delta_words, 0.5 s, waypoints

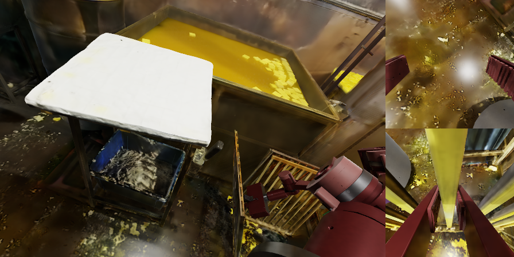R 484 912 391, -59 81 1, 16 11 98, 17. L -503 921 -68, -31 87 39, 79 0 61, 92. Base. Head -41 51. Camera 1140, 18 70 69, 97 -25 0

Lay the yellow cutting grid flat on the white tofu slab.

R left 7 up 183 away 19 tipnear 3 ccw 7 tipright 3 close 17 L right 0 tipaway 0 B500500500
